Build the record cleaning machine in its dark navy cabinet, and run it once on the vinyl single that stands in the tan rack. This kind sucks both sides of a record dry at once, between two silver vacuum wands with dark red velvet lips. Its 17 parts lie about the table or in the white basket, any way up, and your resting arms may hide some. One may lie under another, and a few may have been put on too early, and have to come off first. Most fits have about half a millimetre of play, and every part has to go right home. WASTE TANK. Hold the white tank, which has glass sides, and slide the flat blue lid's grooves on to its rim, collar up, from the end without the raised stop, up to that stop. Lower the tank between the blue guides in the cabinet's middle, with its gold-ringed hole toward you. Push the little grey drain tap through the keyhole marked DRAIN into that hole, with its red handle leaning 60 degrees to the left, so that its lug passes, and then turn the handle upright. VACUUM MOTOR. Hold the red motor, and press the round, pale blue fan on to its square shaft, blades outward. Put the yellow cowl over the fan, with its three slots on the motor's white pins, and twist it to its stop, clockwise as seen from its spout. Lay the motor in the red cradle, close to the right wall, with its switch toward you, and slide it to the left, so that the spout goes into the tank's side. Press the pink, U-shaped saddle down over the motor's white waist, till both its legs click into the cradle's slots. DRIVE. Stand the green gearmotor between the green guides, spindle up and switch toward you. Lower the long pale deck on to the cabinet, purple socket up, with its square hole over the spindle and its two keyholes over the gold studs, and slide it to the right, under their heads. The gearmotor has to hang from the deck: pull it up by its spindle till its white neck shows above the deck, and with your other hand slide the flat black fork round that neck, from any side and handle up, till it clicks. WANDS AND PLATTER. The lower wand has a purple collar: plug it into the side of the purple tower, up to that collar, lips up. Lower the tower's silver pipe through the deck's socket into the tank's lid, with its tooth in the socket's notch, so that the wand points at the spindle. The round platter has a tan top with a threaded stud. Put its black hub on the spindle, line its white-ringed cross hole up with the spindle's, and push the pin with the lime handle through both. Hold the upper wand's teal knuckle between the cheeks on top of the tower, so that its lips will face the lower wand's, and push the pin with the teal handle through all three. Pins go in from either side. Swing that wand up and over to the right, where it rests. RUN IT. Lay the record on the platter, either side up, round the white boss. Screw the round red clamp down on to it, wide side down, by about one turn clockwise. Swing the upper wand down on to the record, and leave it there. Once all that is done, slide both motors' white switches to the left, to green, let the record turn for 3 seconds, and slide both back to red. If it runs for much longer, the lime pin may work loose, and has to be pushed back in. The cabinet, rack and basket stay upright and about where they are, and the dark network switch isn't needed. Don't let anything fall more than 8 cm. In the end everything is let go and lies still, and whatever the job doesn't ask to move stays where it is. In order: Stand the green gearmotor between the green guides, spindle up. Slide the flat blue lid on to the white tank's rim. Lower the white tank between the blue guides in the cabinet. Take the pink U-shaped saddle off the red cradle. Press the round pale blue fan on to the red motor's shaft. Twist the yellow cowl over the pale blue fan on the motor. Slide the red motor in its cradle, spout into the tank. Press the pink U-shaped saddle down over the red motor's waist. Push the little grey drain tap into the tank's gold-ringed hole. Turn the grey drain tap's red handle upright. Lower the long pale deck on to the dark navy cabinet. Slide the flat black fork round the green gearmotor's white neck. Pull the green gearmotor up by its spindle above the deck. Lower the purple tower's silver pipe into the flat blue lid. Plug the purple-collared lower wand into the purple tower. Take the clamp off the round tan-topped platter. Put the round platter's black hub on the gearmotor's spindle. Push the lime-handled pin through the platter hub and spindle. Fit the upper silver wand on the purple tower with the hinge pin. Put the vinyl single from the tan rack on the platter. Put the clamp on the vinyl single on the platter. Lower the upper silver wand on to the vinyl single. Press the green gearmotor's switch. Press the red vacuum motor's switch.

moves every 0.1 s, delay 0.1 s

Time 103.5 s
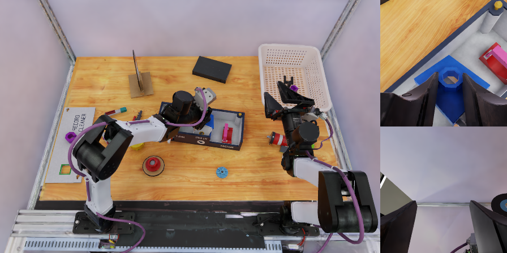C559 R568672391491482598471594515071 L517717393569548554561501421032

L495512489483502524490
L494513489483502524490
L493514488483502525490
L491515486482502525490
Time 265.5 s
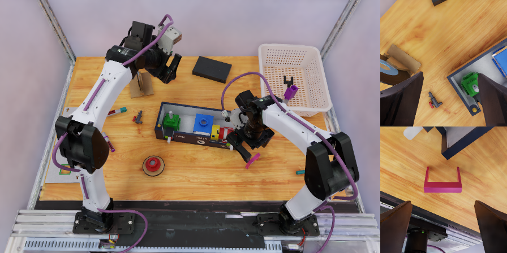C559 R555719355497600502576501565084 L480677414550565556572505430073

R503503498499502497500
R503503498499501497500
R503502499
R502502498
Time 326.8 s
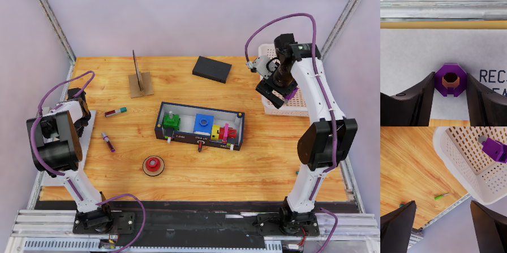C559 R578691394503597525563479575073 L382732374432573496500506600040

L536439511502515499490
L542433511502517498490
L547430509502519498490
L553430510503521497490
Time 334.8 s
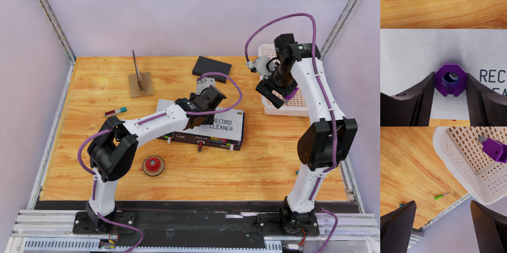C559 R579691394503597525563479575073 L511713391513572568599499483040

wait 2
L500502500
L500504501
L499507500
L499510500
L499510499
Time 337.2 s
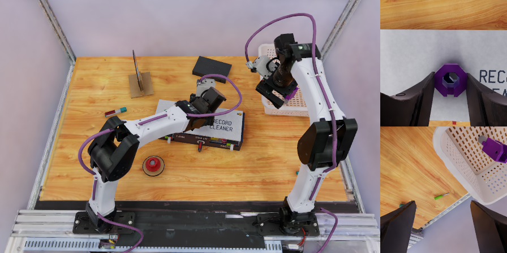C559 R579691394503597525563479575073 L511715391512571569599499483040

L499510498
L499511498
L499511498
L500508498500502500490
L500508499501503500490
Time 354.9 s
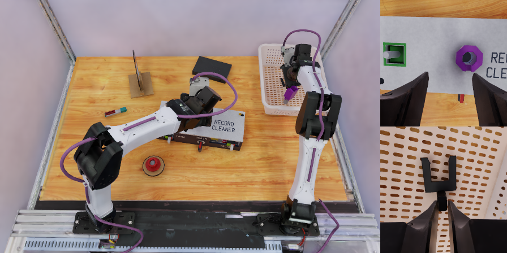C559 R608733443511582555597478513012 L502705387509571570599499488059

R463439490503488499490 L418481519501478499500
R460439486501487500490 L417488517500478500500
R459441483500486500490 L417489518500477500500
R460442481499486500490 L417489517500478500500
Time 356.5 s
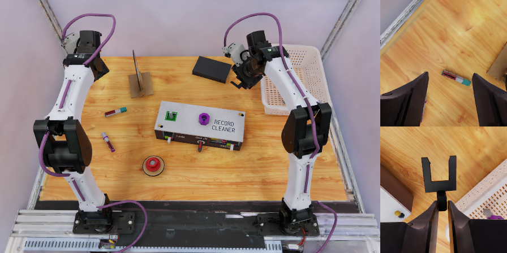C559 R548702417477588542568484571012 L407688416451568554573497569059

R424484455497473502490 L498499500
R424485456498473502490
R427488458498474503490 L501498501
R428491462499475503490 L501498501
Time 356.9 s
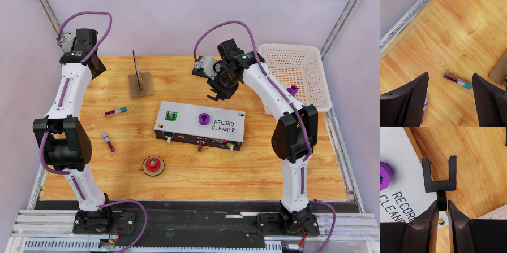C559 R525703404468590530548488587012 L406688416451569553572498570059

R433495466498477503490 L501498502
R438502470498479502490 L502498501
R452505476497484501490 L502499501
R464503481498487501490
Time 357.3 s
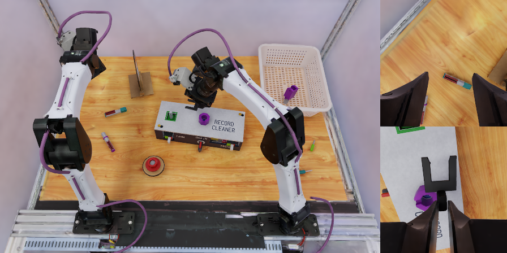C559 R508702395461589522531490595012 L406687416451569553572498570059

R477496488499492501490
R486491494500494502490
R489490497501496503490
R490491498501496503490
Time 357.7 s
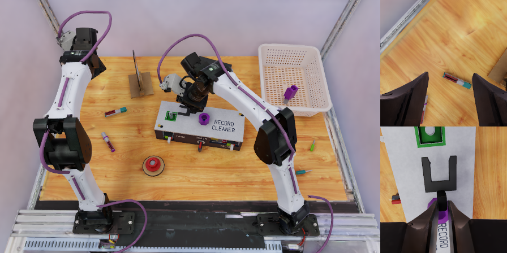C559 R500705391461590517523492597012 L406687416451569553572498569059

R489497499502497503490
R488502501503497504490
R489512501502497503490
R490521499502497503490
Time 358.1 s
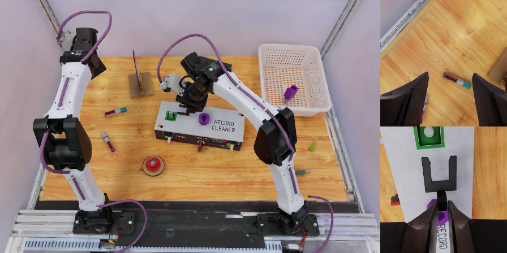C559 R500706392460590517523491597012 L406687416451569553572497569059

R491518497501497502490
R492512496501497502490
R491499498502497504490
R490494500503497504490
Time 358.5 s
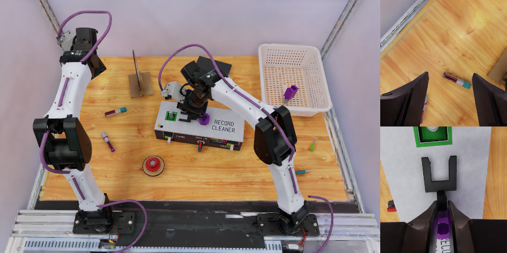C559 R501715390462591515523494597012 L406687416451569553572497569059

R490492498503497504490
R491492498503497503490
R491492498503497503490
R491492498502497503490
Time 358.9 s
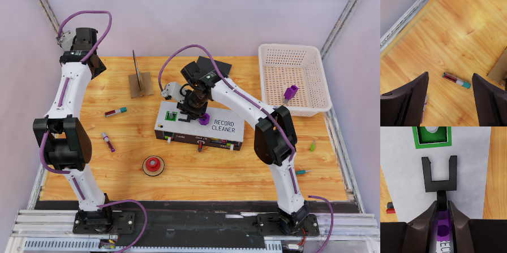C559 R501715391462591515523493597012 L406687416451569553572497569059

R491492498502497503490
R492492498502497503490
R495493498501498502490
R499493499
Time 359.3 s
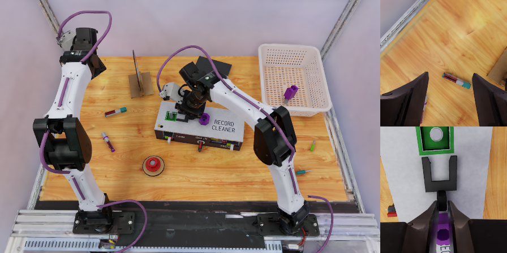C559 R498715390460590516520492598012 L406687416451569553572497569059

R501493500
R502493501
R502494501
R502495501
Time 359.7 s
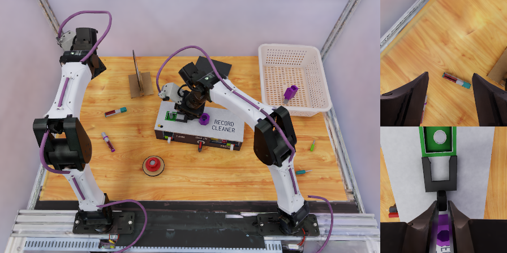C559 R498715390459590515520492598012 L406687416451569553572497569059

R502497501
R502498501
R502499501
R502499501
hold
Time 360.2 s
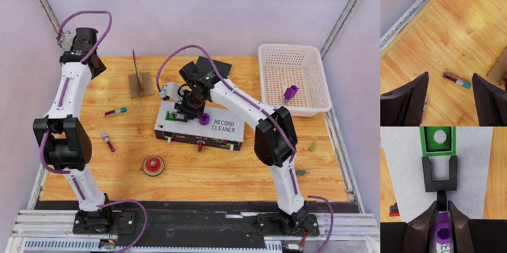C559 R498714390459590516520492598012 L406687416451569553572497569059

hold
hold
hold
hold
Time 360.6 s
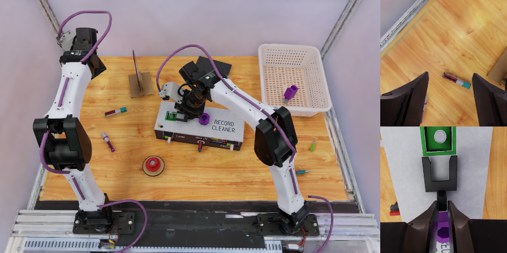C559 R498713390459590516520492598012 L406687416451569553572497569059

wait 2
R497497500502497502490 L504494497500502500500
R495492501504494504490 L508488493499505499500
R493482501508488508490 L516470488501509498500
R491472500512484511490 L523453482502512497500
R488461498516478516490 L530434477504516497500
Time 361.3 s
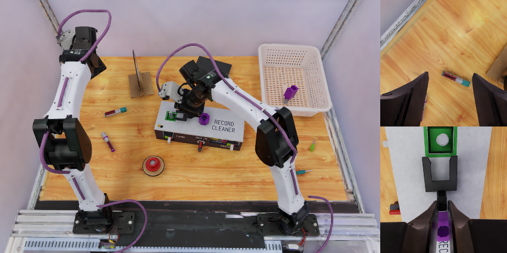C559 R497710389455588516514490598012 L407685416453570554573496568059

R487454496519474519490 L534421472507518497500
R484444495523468523490 L535416470508519497500
R482437493527463526490 L535421469507520497500
R479432494533459528490 L542434468505524496486
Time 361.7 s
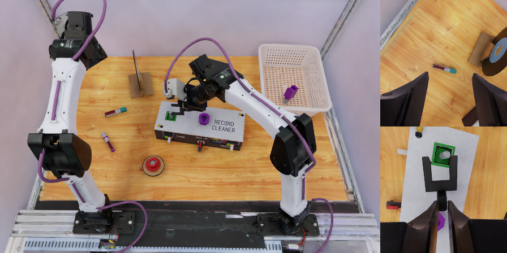C559 R495695387437575517494474596012 L416662412464565567581487556059

R478431494538458530490 L549448467503528495486
R478449494542459530490 L561470461499535493484
R479466493546461529490 L570482455498539492494
R482492491545464527490 L575490449497542491500
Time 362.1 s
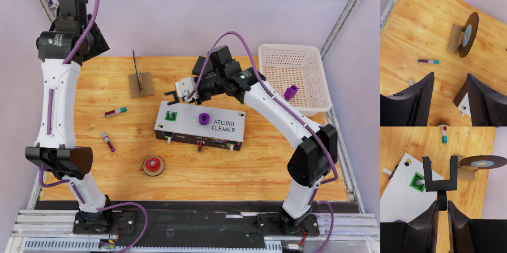C559 R492675385414550510474440576012 L430646406485562577591478535042

R484505491545466526490 L577494445498544490500
R488512493536473521490 L574503446495543491500
R492513495529479517490 L571511449493541492500
R494508498518487511490 L563527455487537495500
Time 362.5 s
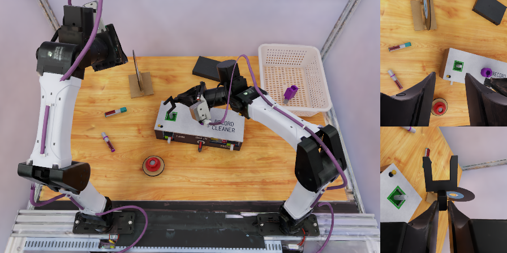C559 R489678382404529497472414543012 L450643393520563575595469500040

R497512499509493506490 L556542458481532498500
R498516501502496502490 L545555462476527501500
R500521501 L538563467473523503500
R500522502497499499490 L532565473473520504500
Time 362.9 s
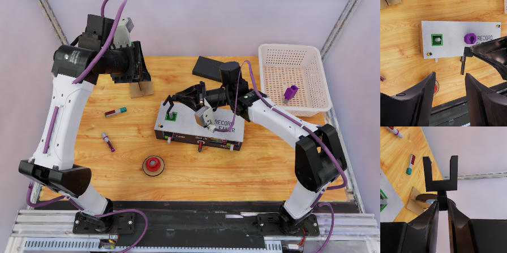C559 R488675381403522493477407529012 L467652383541572556591464479040

R500523502496500499490 L529563475474518504500
R500523502496500499490 L525553476478516503500
R500523502496500499490 L522544477481515502500
R500522502496500498490 L516533480485512502500
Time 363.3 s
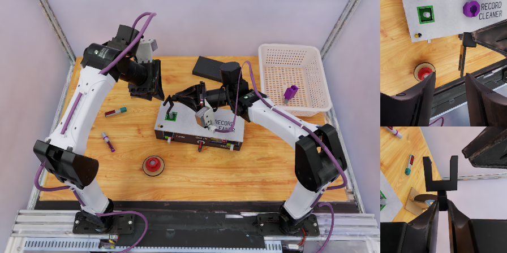C559 R488675381403522493477407528012 L474668379544583534590463476040

R500516502496500498490 L512526483488510501500
R500508501 L507518485491507501500
L504512486494506500500
L502509487495505500500
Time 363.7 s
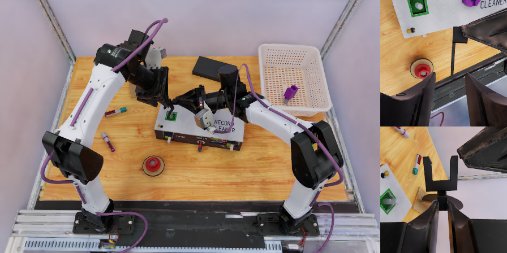C559 R488681382403523492475408531012 L478675377544587524589462474040

L502509488495505500500
L502508488495505500500
L502508488495505499500
L502507489496505499500
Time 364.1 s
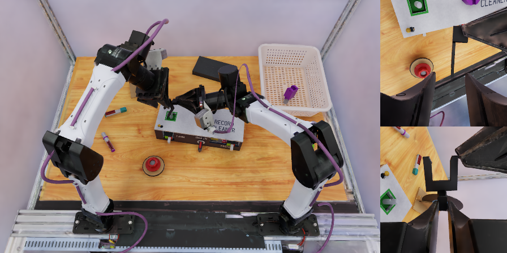C559 R488681382403523492475408531012 L478675376544587522588462473040

L501504492497503499500
L501500495
L501497498
L500497499
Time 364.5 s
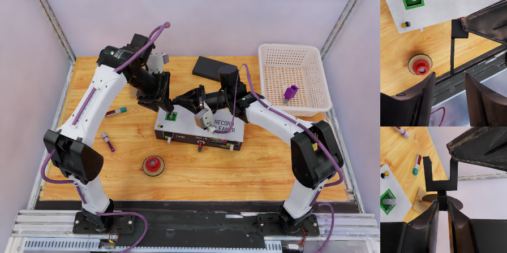C559 R488681382403523492475408531012 L479678374545588517587460472040

L499497500
L499497500
L499498500
L499498500
L499498500
L499498500
L499498500
hold
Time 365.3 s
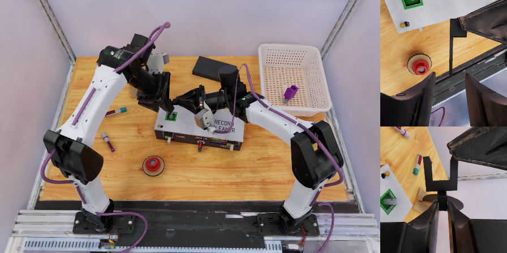C559 R488681382403523492475408531012 L479677374546587517587460471040

hold
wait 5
L503506504501500501500
L506511507502499502500
L506510507
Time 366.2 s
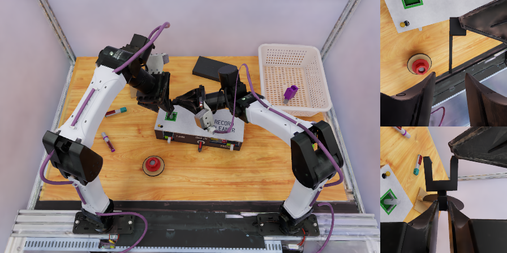C559 R488681382403523492475408532012 L479677374546587517587460471040

L507511508
L507509508
L507511508
L507510507
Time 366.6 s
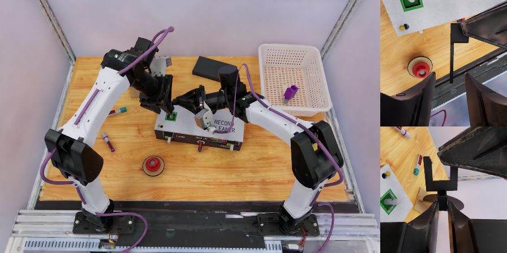C559 R488681382403523492475408532012 L480680374545588517587461470040

L506506507
L505506505502499500500
L504506504501499500500
L504508502
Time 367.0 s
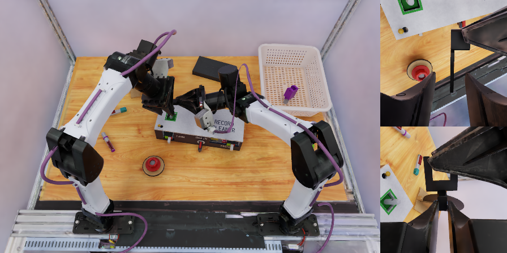C559 R488681382403523492475408532012 L481683375544588517587461470040

L504506502
L504503503
L504499503
L503497504
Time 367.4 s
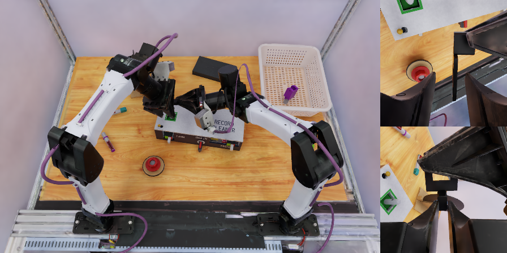C559 R488681382403523492475408532012 L482686374544588516588462471040

L503497503
L502498503
L502498503
L501498502
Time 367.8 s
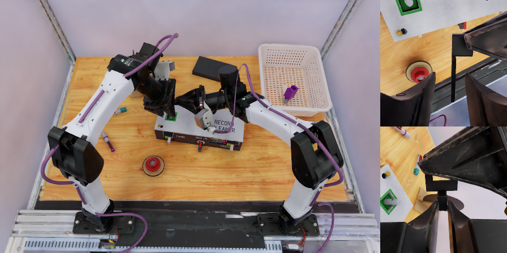C559 R488681382403523492475408532012 L482686375544588517588461471040

L500498501
hold
hold
hold
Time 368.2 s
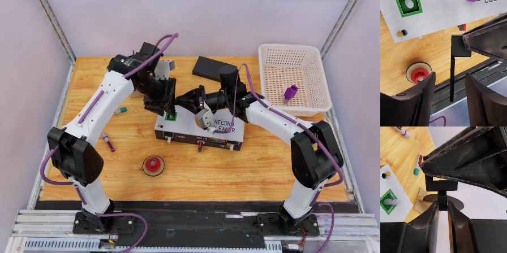C559 R488681382403523492475408532012 L482685375544588518588462471040

L500500500499501500460
L500500500499501500460
L500500500499501500473
hold
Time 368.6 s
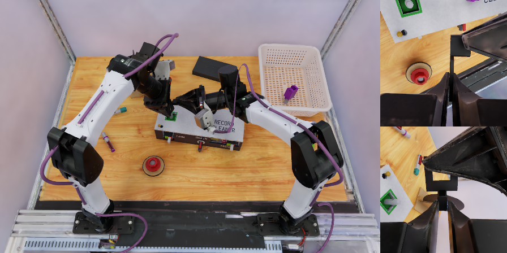C559 R488681382403524492475409532012 L482685375544588518588462471003

hold
hold
hold
hold
hold
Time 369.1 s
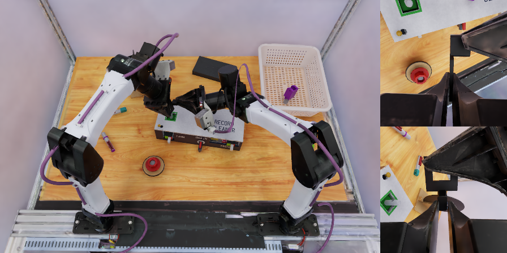C559 R488681381403523491475409532012 L482685375544588517588462471003

hold
hold
hold
hold
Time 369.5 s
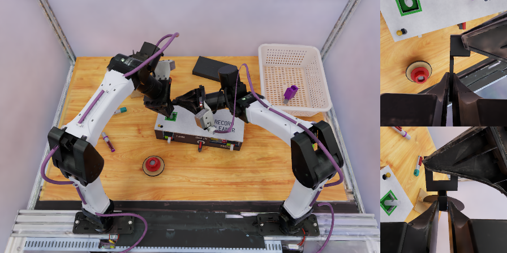C559 R488681381403523491475409532012 L482685375544588517588462471003

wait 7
R500499501501500500514
R500499501501500500509
R500499501501500500508
hold
hold
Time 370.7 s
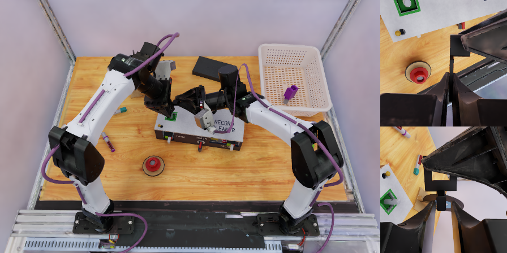C559 R488681382403524492475408531021 L483685375545588516587461470004

hold
hold
hold
hold
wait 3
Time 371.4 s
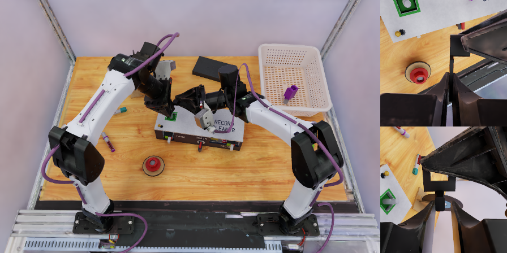C559 R488681382403523492475408531021 L483685375545588516587461470004

hold
R505501498
R509501498499499500500
R515499489497496501516 L500500501501501501497
R518497479496493501516 L500500501502502500497
R514495459494488502524 L499499494504508498497
R508497443492484502513 L498499488506513495497
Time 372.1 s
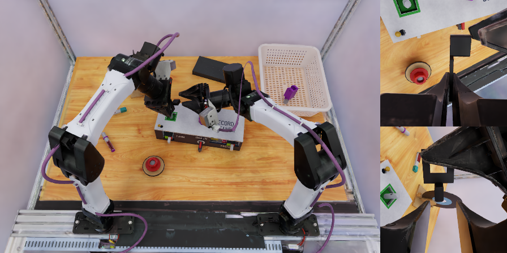C559 R492679382403523491476408531037 L483685375545588517587461470003

R502504433490482501509 L494499470508523491497
R499508432489482501500 L491495456509530487497
R495511436489483500500 L489491449511533484497
R495511442490484500500 L489490449511533483497
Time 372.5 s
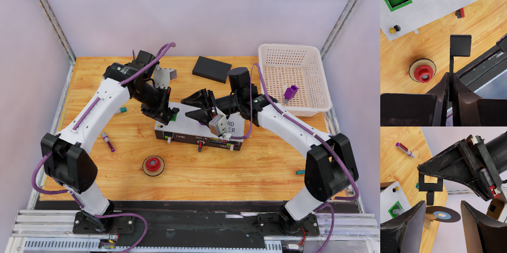C559 R494675368404520479474408531047 L480687367552585512578459453004

R497511457492488500500 L491494453510530485497
R499512468493491499500 L492497458507527487497
R500513477494494499500 L495499468504520490497
R499513482494495499500 L496500475501514493497
